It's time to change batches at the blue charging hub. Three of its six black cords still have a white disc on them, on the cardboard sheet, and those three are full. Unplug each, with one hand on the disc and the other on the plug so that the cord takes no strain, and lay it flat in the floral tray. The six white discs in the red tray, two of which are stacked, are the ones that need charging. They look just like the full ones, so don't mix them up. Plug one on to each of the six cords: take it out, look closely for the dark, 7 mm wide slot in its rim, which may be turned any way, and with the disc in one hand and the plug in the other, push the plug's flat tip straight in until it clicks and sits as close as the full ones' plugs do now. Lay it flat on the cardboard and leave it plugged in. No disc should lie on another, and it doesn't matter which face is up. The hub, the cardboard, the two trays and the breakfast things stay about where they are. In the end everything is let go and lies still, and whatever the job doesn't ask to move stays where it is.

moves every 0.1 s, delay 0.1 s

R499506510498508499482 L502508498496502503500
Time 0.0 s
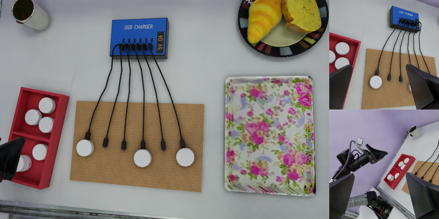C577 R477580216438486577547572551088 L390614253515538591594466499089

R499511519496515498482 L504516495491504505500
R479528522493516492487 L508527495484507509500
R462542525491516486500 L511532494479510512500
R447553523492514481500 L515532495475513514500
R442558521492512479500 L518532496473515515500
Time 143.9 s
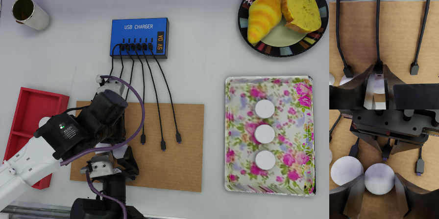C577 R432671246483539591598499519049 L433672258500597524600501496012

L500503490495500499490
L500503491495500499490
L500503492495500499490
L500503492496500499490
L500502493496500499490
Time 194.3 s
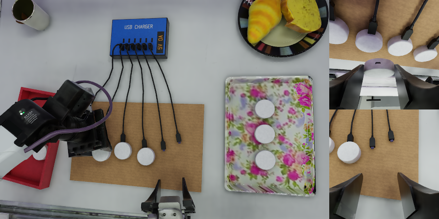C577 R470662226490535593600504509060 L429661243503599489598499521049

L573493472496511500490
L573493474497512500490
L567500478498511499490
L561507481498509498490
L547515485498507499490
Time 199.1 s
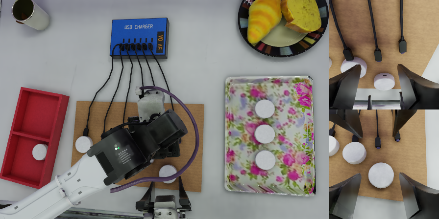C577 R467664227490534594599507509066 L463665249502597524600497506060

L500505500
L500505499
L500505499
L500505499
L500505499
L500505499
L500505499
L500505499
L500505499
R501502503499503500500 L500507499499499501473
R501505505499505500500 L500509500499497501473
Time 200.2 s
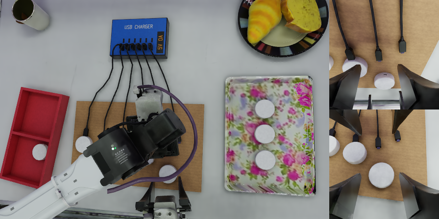C577 R467664227490534594599507509066 L463665249501597524600497506053

R499509507499506498500 L500515500498496502481
R498513509499506497500 L500518501498496502500
R499513509499505496500 L500518501498497502500
R501511508499504497500 L500514501499498502500
R500509507500503498500 L500511501
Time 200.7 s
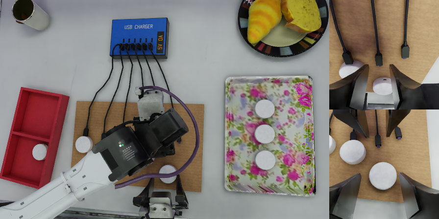C577 R465668228495535593600502505066 L463670249498597522600499510034

R499508507 L500511501499500502500
R499507507500502499500 L499511501
R501506507500502499500 L499511500
R503506506499502498500 L499508501
R503505505499502498500 L499505501
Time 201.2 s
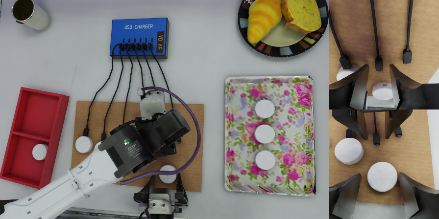C577 R465670229496536593600501504066 L463672249497598522599500510034

R503505504 L499505500
R502503503 L498504500
R501503503 L499504500
R501503503 L498503500
R502503503 L498503500
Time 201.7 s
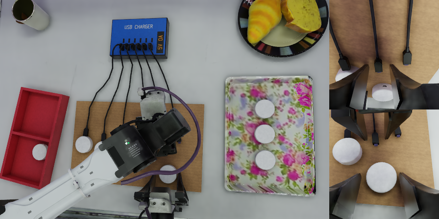C577 R466671229497536593600500503066 L463673249497598522599500510034

R502503503 L499503500
R502502501 L499502501
hold
hold
hold
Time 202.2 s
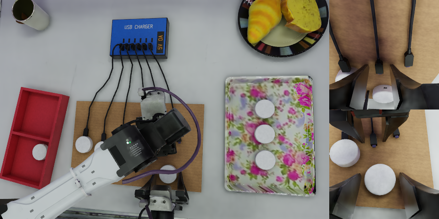C577 R466671230499536593600499502066 L462674249497598521599501510034

hold
hold
hold
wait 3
R499500500500499500470 L501498500499500500466
R499500500500499500470 L501498500499500500466
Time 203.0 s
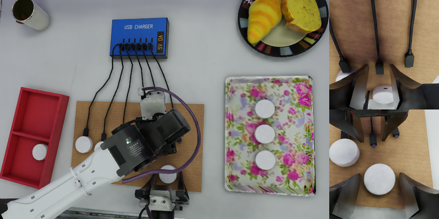C577 R466671230499536593600499502057 L462674249496598521599501510022

R499500500500499500479 L501498500499500500478
R499500500500500500488 L499499499499500501489
R499500500500500500488 L499500498499500501489
R499500500500500500488 L499500498499500501489
hold
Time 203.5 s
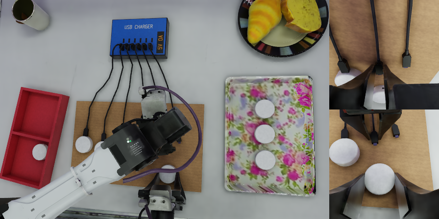C577 R466671230499536593600498502049 L463673250497598522599501510012

hold
R497497501500498500490 L500498502501502501490
R494495503500497500490 L499496505502503501490
R490491508500495501490 L501496512504505501490
R488488514501494503490 L502496517505506502490
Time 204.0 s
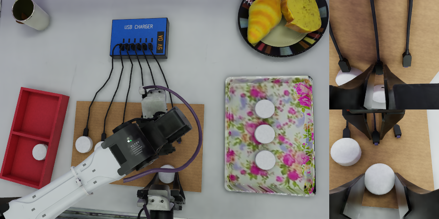C577 R465671230497537593600497505049 L463673250496598522600502509012

R489487521502494503490 L503498520506505501490
R490487525502493504490 L504500520505504501490
R495491525502494503490 L501502513503503501490
R499495521502495502490 L502501508
R500498516502496501490 L500501502501501500490
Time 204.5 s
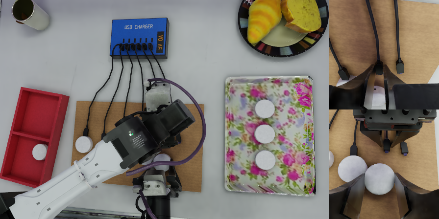C577 R463668240492536593600500509049 L465673255497597525600502505012

R501502511
R503504508500499500490 L501500500500500500490
R506506506 L501500499
R506505504
R506505502500501500490
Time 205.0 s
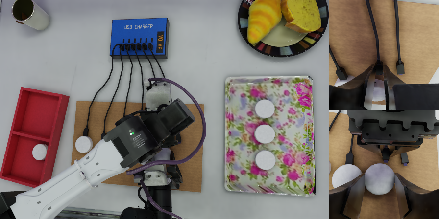C577 R463669243491536593600500510049 L465673255497597525600502505012

R507507500
R509508500499502499490
R508506500
R508504500
R507503499
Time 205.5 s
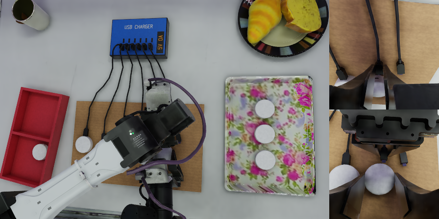C577 R464670244492537593600499509049 L464673255497597525600502505012

R506503499
R507503499
R507503499
R506503499
R504501500
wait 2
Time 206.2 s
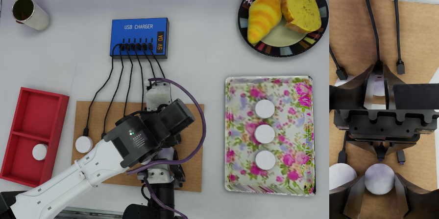C577 R465671243492537593600498509049 L464673255497597525600502505012

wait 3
L500500499499500499490
L500500497498500499490
L500500496
L500500494497501499490
L501500492496501499490
L501501491495500499490
L500500491495500499490
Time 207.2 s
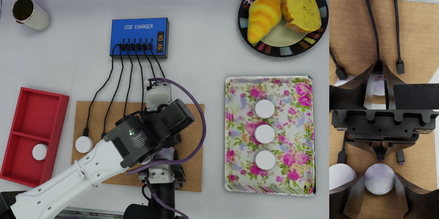C577 R465671244492537593600499509049 L465673255497597524600502505012

L499500492495500499490
L499500493496500500490
L499500493496500500490
L498500494497500500490
L498500494497500500490
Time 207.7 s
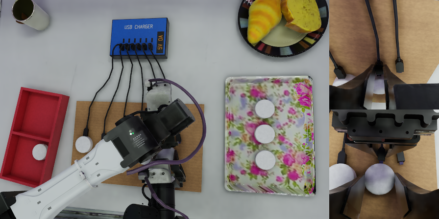C577 R465671244492537593600499509049 L465673254498597523600501505012

L499500495
L499500495
L499500496
L499500496
L499500497
L499500497
L499500498
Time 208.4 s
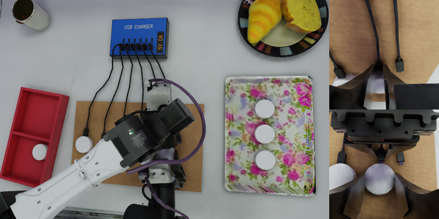C577 R465671243492537593600499509049 L465673254498598522600501505012

hold
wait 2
L499500497498500500490
R500499501 L499500494
R501499501 L500500492496501500490
R501498501501500500490 L500500489496501500490
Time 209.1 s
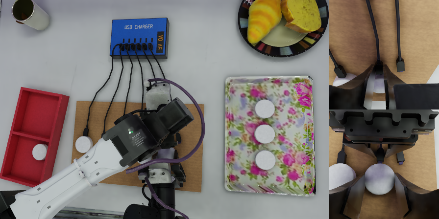C577 R465671243492537593600499509049 L465673254498598521600501505012

R501498502 L500500487495501500490
R500498502502501501490 L500500485494502500490
R500497503 L500500482493502501490
R501497504 L500500479492503501490
R501496504 L500500477492503501490
R501496504 L501500475491503501490
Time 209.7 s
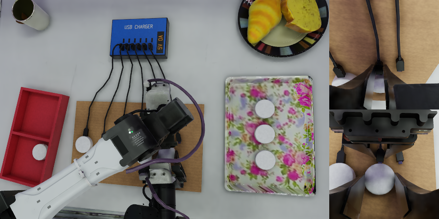C577 R466671243492537593600499509049 L465673253499598520600500506012

R501497504 L500500476492503501490
R500497504 L500500477492504501490
R500497504 L500500477492504501490
R500497504 L500500477492504501490
R500497504 L500500477492504501490
R500497504 L500500478492504502490
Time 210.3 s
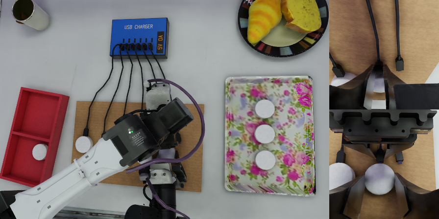C577 R466671243492537593600499509049 L465673253499598519600499506012

R499497504 L499500479493503502490
R499497503 L498500483495503502490
R499497503 L498500483495503502490
R499497503 L498500483495503502490
R499497503 L498500483495503502490
R499497503 L498500483495503502490
R499497503 L498500486496503502490
R499498502 L498500488497502502490
R498499501501501501490 L498500495500502502490
R498499501500501500490 L497499500502501502490
R498500500 L497499502503501502490
R497500500 L496499506504501503490
R497500500500500500490 L496499509505500503490
R497500500 L495498512506500503490
R497500500 L495498512506500503490
R497500500 L495498512507500503490
R497500500 L495498513507500503490
R497500500 L495498511506500503490
R497500500 L496499508504500502490
R497500500 L496499506503500502490
R497500499 L496499505502500502490
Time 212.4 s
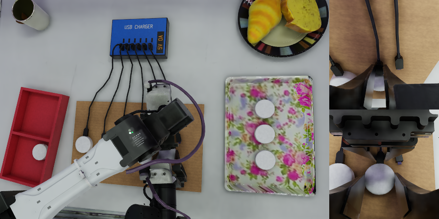C577 R466671244492536593600499509049 L465673252499598519600499506012

R497500499 L496499505502500502490
R497500499 L496499505502500502490
R497500499 L496499505502500502490
R497500499 L496499505502500502490
R498500499 L496499505
R498500499 L496499505
R498500499 L497499504
R498500499 L497499504
L498499504
L499499504
L500500504
R502501499 L501501503
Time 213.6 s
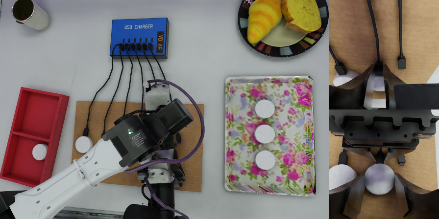C577 R465671244492536593600499509049 L464672253498598519600501506012

R502501499 L501501503
R502501499 L502501503
R502501499 L501501503
R502501499 L501501503
R502501499 L501501503
R502501499 L501501503
R502501499 L501501503
R502501499500500499514 L501501503501500499523
R502501499500500499511 L501501503501500499523
R502501499500500499509 L501501503501500499520
R497501498 L504501506503499498500
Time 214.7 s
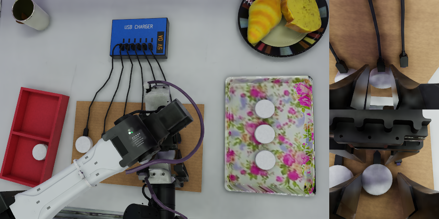C577 R467671244496536593600497506059 L463673251497599517600503504034

R495501498499497502500 L505501508504499498500
R495501498499497502500 L504501507504499498500
R495501498499497502500 L504501507503499498500
R494500497499497503500 L503499506503499499500
R494499497499497503500 L502496506503499499500
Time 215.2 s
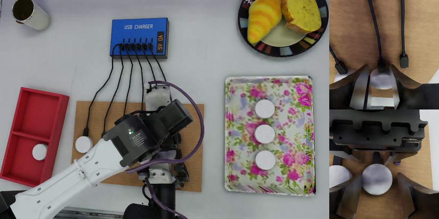C577 R466671244495536593600497507059 L464673251498598517600502504034

R495494496500497504500 L501494505503499499500
R496490496501497505500 L501491505503499499500
R498484495502497507500 L500482506504500497500
R498481494503497508500 L500474507505501496500
R499480492504498508500 L493463508508506496500
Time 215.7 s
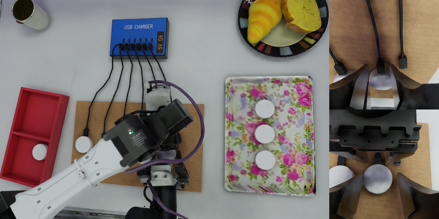C577 R467667243492534594600502508059 L464673252498598518600501504034

R499481489504499507500 L487452509510511495500
R501489484504500504500 L474444509513519495500
R505495480504502501500 L466441512515524495500
R510502474504502497500 L450452512516529496500
R513505471504502496500 L441462511517532498500
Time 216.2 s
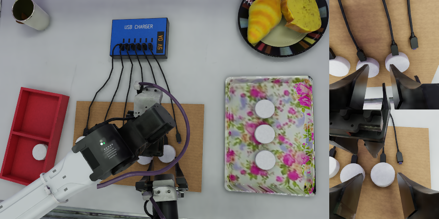C577 R465662237487528595599507512059 L453660251505597525599499483034

R515503470506501496500 L430475505517535499500
R516501471507501496500 L428480502516537500500
R516500473508501496500 L428483498516540498500
R516499474508500497500 L431484496515541497500
R515500478507499497500 L432487492514543496500
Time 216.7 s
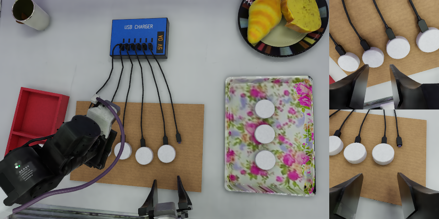C577 R467663224482523596598502518059 L419657247513594531585506447034

R515500481507499497500 L434488490513544495500
R512500487505499497500 L437490490513542494500
R509501491504499497500 L440491489513541493500
R508502496503500498500 L448494492512536492500
R507502498502501498500 L454496493511531493500
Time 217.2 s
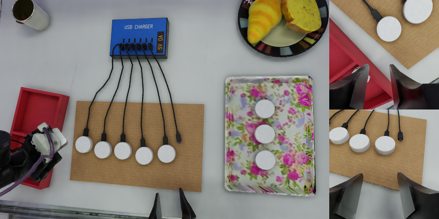C577 R468663218477519595597500523059 L388655243529589535561511421034

R505502500502501498500 L464501493509526494500
R504501500 L471505492507522495500
R504501500 L477507493506518495500
R504501500 L479509495505514495500
R504501500502501498500 L487510495502508494500
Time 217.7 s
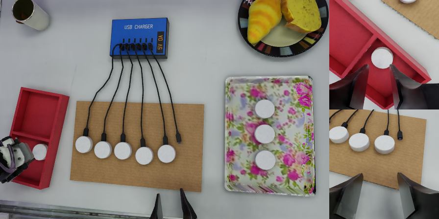C577 R469663218477519596597501523059 L370657242536586537548517414034

R504501500502501498500 L495512495499503494500
R504502500 L504509495498502494500
R502501500 L507504497499502494500
L507500500501502495500
L507499500501502495500
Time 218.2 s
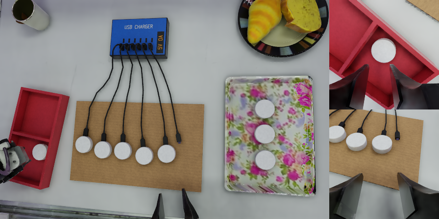C577 R470663218478517596597498522059 L367660241537586535547515413034

L507499500501501495500
L507499500501501495500
L506499500501501495500
L505499501501501496500
L503499501
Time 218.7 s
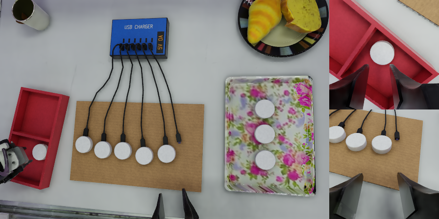C577 R470663218478517596597498522059 L368660241541584535547514413034

hold
hold
hold
hold
hold
L498503502499497500521
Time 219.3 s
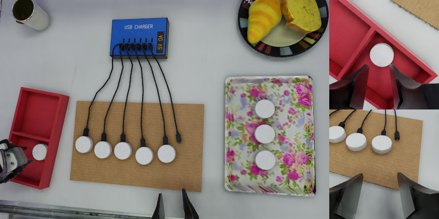C577 R470663218478517596597498522059 L369660241542584535546513412034

L497505504498494500521
L497511506496492499516
L498515507495491499500
L499518506494493499500
L499517504494495500500
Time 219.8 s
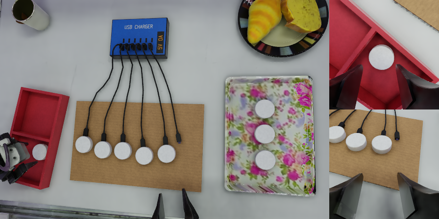C577 R470663218478517596597498522059 L369664242543584533551507414054

L499514504495497500500
L499509504497498501500
L500508503497498501500
L500507502497498501500
L501509501496499501500
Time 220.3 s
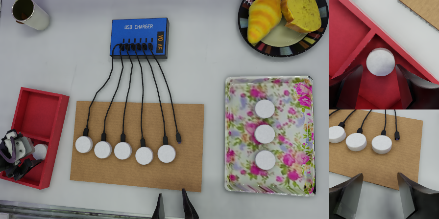C577 R470663218478517596597498522059 L369669243544585529552502414054

L501508501497499501500
L501506500497499502500
L501505500497499502500
L500504499497499502500
L499503499497498502500
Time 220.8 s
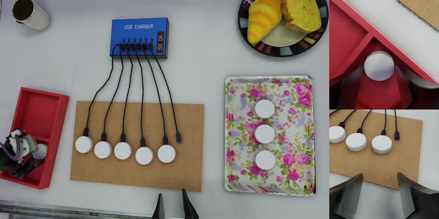C577 R470663218478517596597498522059 L370671242545586525551499414054

L498501500498498502500
L498500500499498502500
L498500500499498502500
L498500500499498502500
hold
hold
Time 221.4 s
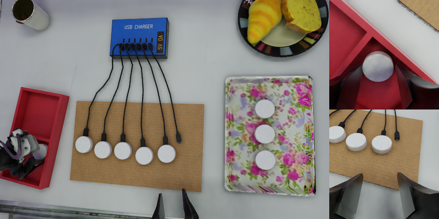C577 R470663218478517596597498522059 L369672242544586525552498415054

hold
hold
L500499502
L500499502
L500499502
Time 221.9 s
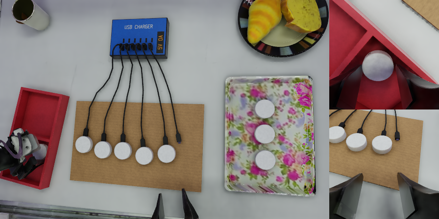C577 R470663218478517596597498522059 L369672242543587525553498415054

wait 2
L500499501501500500479
L500499501501500500479
L500499501500500500485
L500499500500500500486
L500499500500500500486
L500499500500500500486
L499494497501500500490
L499489494502500501490
L496477493506498502490
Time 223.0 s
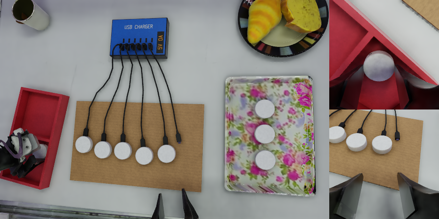C577 R470663218478517596597498522059 L369671242542587526553499415049

L494468491509496503490
L501467493508490503490
L508471495505484503490
L529482497501479500490
L545490500498475498490
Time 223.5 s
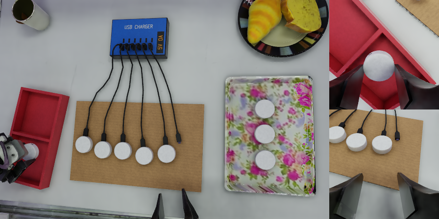C577 R470663218478517596597498522059 L372658243536584541559514421049

L561496502498474496490
L569498506499473495490
L575500506500475494490
L579501506500476494490
L580500508499477495490
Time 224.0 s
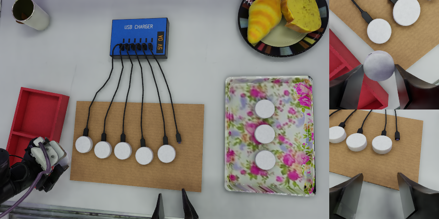C577 R470663218478517596597498522059 L402659237532586539568507428049

L583494512501478495490
L585490513502479494490
L584492511502480495490
L583494508502481496490
L582496507501482497490
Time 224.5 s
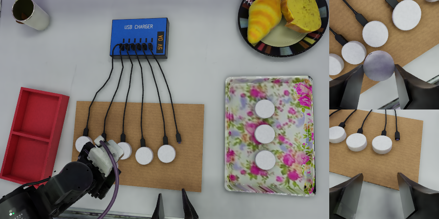C577 R470663218478517596597498522059 L437660234529587539577503437049

L579498505500483498490
L577499504500483498490
L571505505501485498490
L565511505501487498490
L551520506501490500490
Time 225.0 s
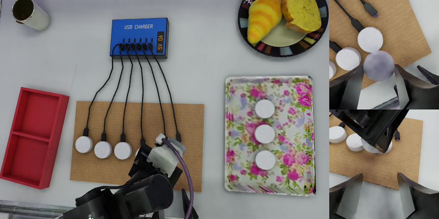C577 R470663218478517596597498522059 L471661233529587540584497446049

L541525507502493501490
L523526507502495503490
L511525507502497504490
L502516507502498504490
L501509508503498503490
